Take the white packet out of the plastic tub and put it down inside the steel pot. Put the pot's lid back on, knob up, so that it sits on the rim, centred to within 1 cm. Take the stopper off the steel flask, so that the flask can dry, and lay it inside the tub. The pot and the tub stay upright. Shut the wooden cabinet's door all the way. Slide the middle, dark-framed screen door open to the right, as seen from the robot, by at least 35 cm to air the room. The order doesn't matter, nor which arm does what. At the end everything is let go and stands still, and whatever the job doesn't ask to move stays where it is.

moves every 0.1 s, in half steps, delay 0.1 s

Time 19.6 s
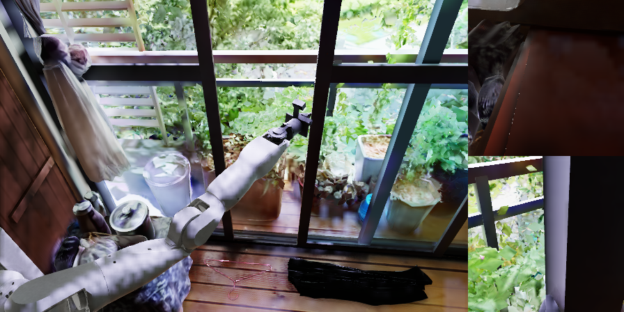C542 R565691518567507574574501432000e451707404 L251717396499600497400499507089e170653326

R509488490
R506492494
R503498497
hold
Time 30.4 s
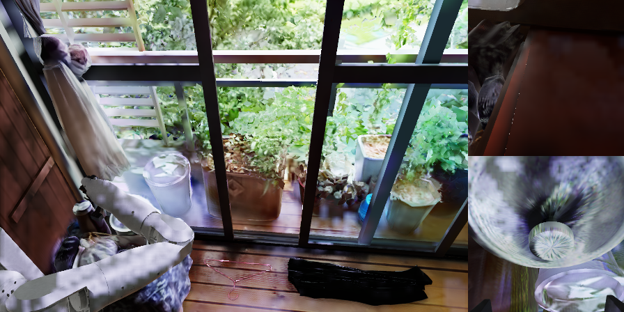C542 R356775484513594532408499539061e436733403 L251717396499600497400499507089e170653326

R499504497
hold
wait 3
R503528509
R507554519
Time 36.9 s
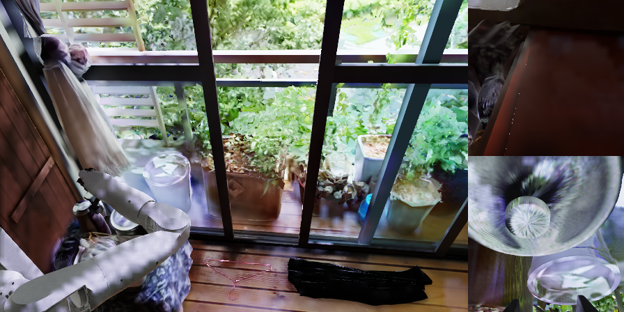C542 R354772490512594533408498538037e435725409 L251717396499600497400499507089e170653326

R512562495498500499520e509502492
R514552509500500500508
R509524511
R507528504
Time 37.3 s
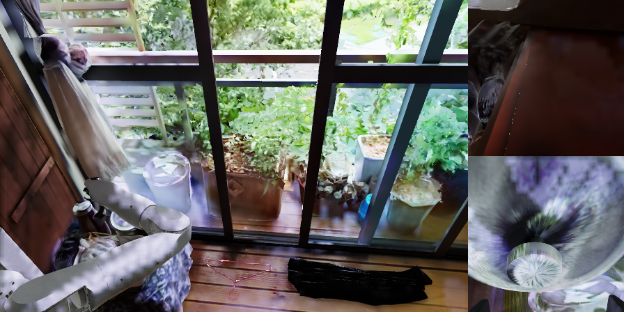C542 R355783490512594533408498538063e436726408 L251717396499600497400499507089e170653326

R503534505
R505538506
R504528499
R501522498
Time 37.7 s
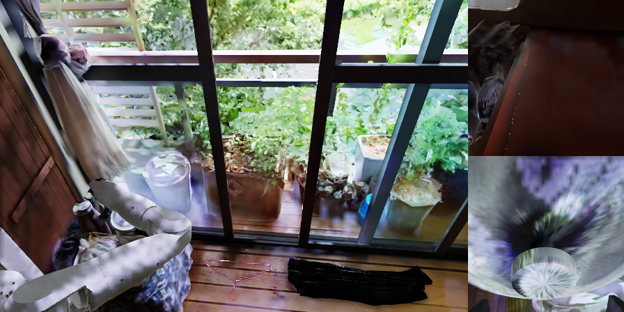C542 R358787492512594533408498539063e436728407 L251717396499600497400499507089e170653326

R497518501
R499520502
R501522498
R503522499
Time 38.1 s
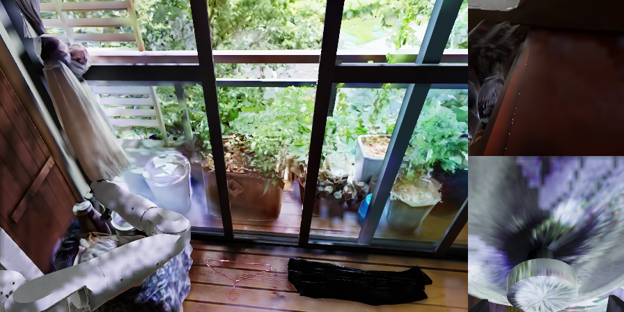C542 R358790493512594533408498539063e435728407 L251717396499600497400499507089e170653326

R501522498
R501518498
R499512497
R497508495
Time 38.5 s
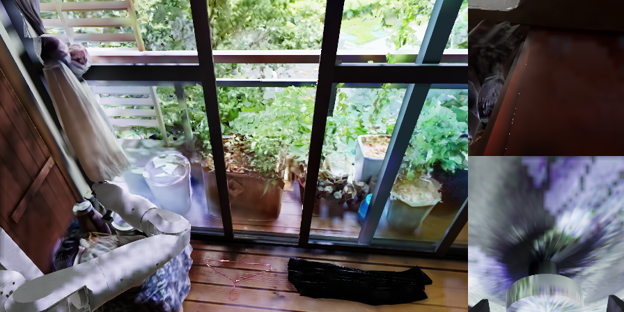C542 R359792493512594533408498539063e435729407 L251717396499600497400499507089e170653326

R499506496
R499506496
R499506496
R497504495
R499502497
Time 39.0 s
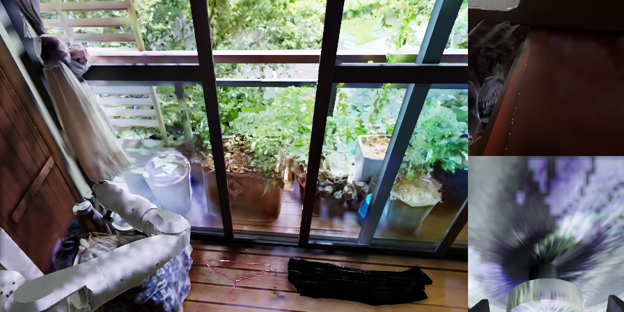C542 R359793493512594533408498539063e435729407 L251717396499600497400499507089e170653326

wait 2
R500504500
R498510499
R498508499498500499460
R500504500498500499460
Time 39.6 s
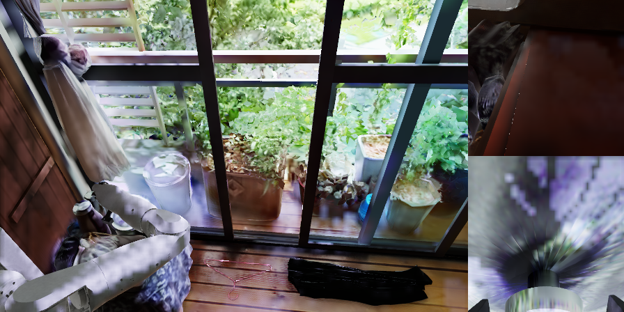C542 R358794493512594533408499539056e435730407 L251717396499600497400499507089e170653326

R499500502500500500460
R499498502502500501461
R499498502501500503461
R499500502499500502461
